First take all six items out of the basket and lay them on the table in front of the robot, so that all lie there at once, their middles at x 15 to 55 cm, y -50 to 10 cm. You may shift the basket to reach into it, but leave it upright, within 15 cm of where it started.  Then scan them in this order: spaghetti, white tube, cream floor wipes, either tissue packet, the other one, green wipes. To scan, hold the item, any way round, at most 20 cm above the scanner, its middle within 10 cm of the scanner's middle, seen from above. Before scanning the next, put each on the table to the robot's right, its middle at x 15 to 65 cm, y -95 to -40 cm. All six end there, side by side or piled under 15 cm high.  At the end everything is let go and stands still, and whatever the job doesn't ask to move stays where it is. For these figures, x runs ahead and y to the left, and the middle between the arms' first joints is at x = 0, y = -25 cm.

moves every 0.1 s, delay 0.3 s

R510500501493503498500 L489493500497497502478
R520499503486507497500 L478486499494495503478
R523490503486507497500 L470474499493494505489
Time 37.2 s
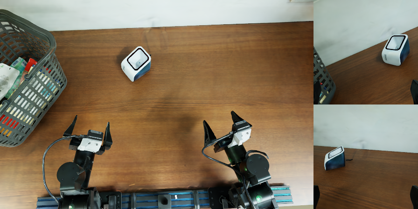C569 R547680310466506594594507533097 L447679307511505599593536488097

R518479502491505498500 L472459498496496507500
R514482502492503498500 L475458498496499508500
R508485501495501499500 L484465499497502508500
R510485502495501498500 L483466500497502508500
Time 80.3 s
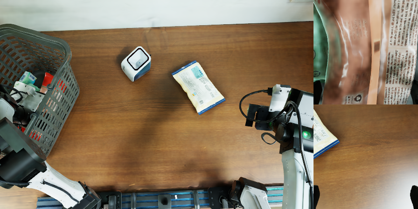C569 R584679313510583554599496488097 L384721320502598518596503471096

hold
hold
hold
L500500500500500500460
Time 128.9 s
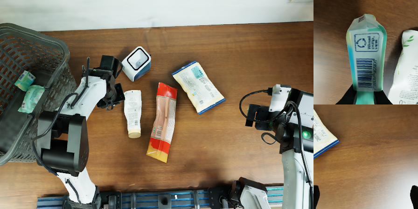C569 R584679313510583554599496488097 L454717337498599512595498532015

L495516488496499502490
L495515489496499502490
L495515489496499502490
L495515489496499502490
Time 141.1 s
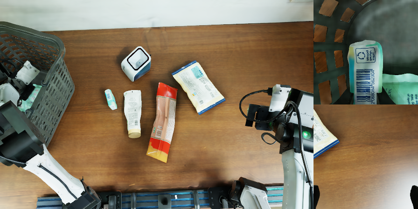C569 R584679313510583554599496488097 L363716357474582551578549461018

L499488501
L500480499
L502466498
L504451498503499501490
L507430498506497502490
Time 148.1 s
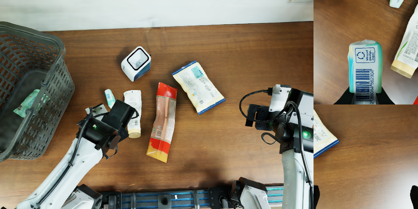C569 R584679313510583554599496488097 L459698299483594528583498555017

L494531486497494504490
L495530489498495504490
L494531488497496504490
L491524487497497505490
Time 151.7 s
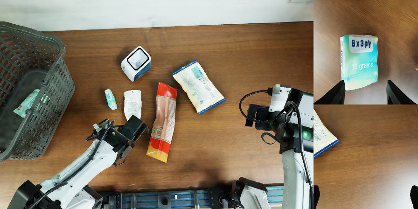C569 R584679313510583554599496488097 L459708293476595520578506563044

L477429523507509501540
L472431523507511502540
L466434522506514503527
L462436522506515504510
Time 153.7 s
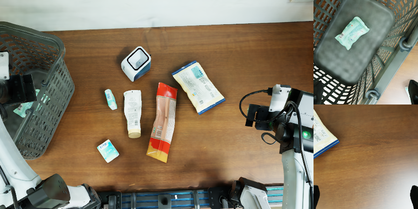C569 R584679313510583554599496488097 L397649318484592537598509520092

L472515516503521499500
L476520515504521500500
L479522515504521500500
L483530513502520499500
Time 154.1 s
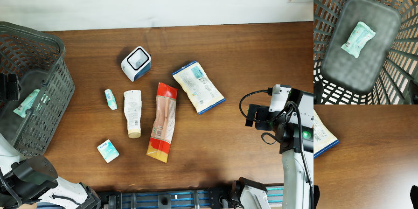C569 R584679313510583554599496488097 L387654321492593536600507506092

L484538512501519498500
L486540511501518498500
L489540509501518498500
L491541509501517498500
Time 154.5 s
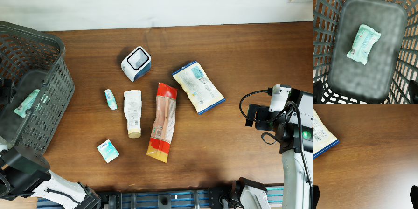C569 R584679313510583554599496488097 L380665325497593536599508487092

L491541509501516498500
L492542509501515498500
L494543508501515497500
L495542508501514497500
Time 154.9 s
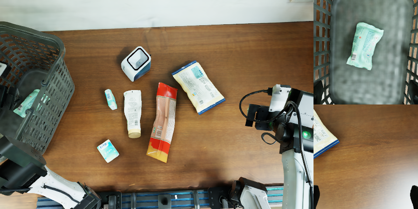C569 R584679313510583554599496488097 L377677327502594534596507473092

L496540508502511497500
L498536509503509497500
L500530508503507497500
L501525508503506497500
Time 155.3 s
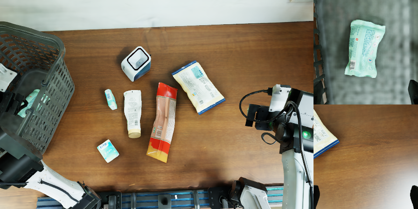C569 R584679313510583554599496488097 L375691329506595531592507461092

L502521508503505496500
L502515506503504496500
L502513507503503496500
L502511508503503497500
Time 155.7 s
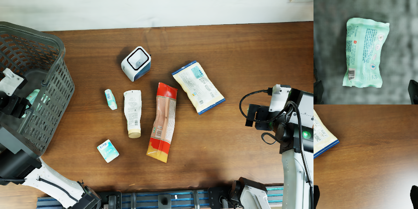C569 R584679313510583554599496488097 L374700330507595529590506457092

L502512508503502497500
L504513508503502497500
L505513508503502496500
L505513508503502496500
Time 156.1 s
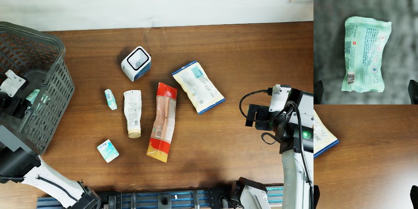C569 R584679313510583554599496488097 L374702330507595529590506457092

L505510508503502496500
L505507507503502496500
L504505507503502497500
L504504506503502497500
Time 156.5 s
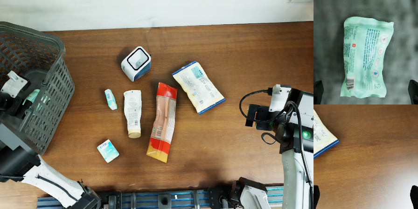C569 R584679313510583554599496488097 L374705331508595529590506456092

L504505506503502497500
L504504506503501497500
L504504505503501497500
L503502504502501497500
L502501502
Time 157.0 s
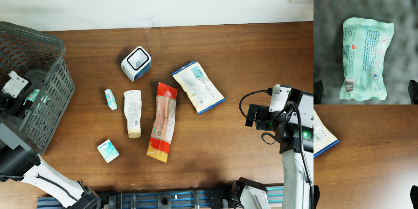C569 R584679313510583554599496488097 L374706331508595530590506456092

hold
L499498501
L499497500
L498498500
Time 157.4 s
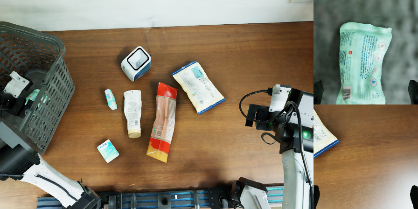C569 R584679313510583554599496488097 L376707332511594532590504456092

L498498500
L498498500
L498498500
L498498500
L498498500
L498512505500500502500
L498526510499500503500
L500538511498500503500
L507545505495499500500
L508543502494498499500
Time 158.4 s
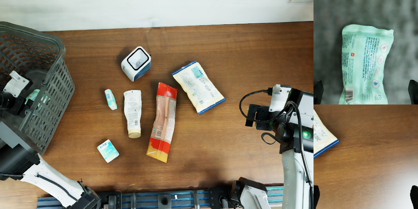C569 R584679313510583554599496488097 L373709336508593535589510455092

L505529499495498499500
L504518497496498499500
L502510496497498499500
L502508496497498500500
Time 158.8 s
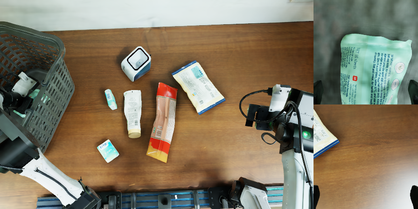C569 R584679313510583554599496488097 L375719338509594533588508454092

L502508496497498500500
L502508496497498500500
L502508496498498500460
L502506497498499500460
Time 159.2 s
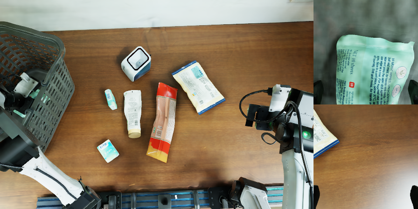C569 R584679313510583554599496488097 L375720338508594532589508454092

L501503498499500500460
L501502498499500500460
L501502498499500499460
L501502498499500499460
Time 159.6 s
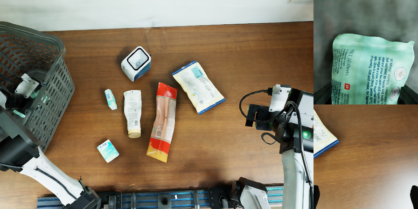C569 R584679313510583554599496488097 L375721338508595532589508455063

L501493497
L500485496
L501470496500499501490
L501456496502498502490
L500433498505496505490
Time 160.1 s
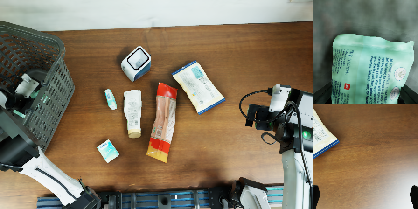C569 R584679313510583554599496488097 L376721337510595530589505455063

L499413503508494508490
L494421510511495510490
L492429513512497510490
L496442508508499506490
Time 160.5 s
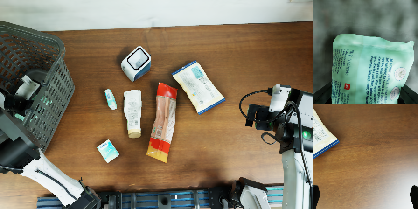C569 R584679313510583554599496488097 L380713331512596524591499458063

L496454506506499505490
L494460509508500506490
L494466509508500506490
L495467508508500506490
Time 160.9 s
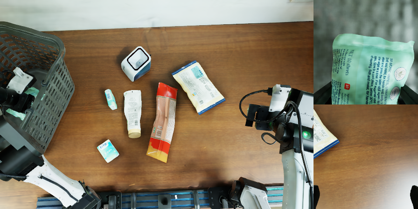C569 R584679313510583554599496488097 L380701332508596527592503460063

L495467508508500505490
L495467508508500505490
L496470507507500505490
L498481504505500503490
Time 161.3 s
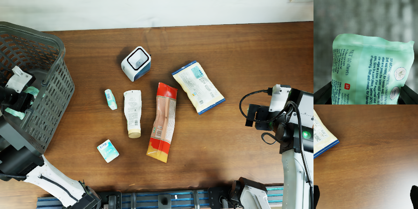C569 R584679313510583554599496488097 L380700333508596527592504460063

L500493502
hold
L501503501
L501503501
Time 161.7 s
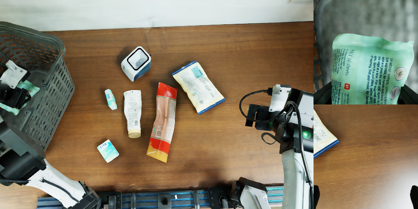C569 R584679313510583554599496488097 L378692334502594533591512461063

L501503501
L500503501
L500503501
L500503500
L500503500
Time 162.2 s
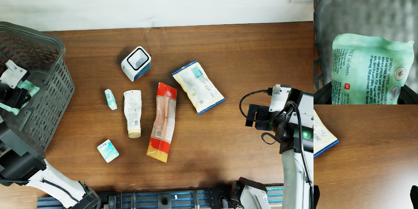C569 R584679313510583554599496488097 L378692334503594534591511461063

L500504500
L500504500
L502491499500499500490
L505479498501498500490
L508458498502495502490
L511441498505494503490
L514427497507492506490
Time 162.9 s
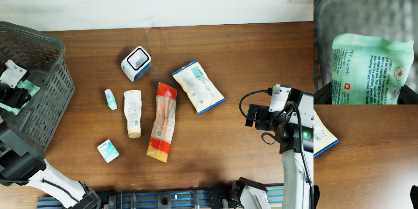C569 R584679313510583554599496488097 L379691334504594533592509461063

L515418494508490507490
L519419492508489507490
L522424490507487507490
L531435486506485507490
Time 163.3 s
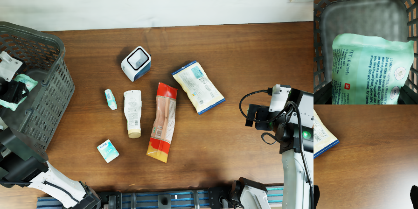C569 R584679313510583554599496488097 L385673333502594535594510467063

L539442483506483506490
L541458480504483505490
L537470480504482504490
L531483479502482503490
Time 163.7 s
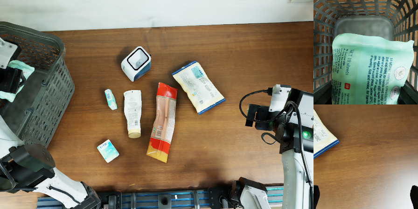C569 R584679313510583554599496488097 L396653331495591540596515477063

L531498478499482501490
L531507479498482501490
L530509481498483501490
L528511482499482502490
